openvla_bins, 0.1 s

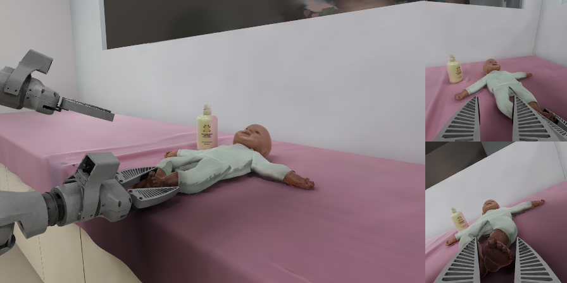R -117 91 726, 64 -9 77, 69 52 -51, 70. L -270 -69 800, 86 25 45, 41 19 -89, 64. Camera 275, 0 -98 -20

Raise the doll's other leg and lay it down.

128 128 128 128 128 128 147 128 128 128 128 128 128 140
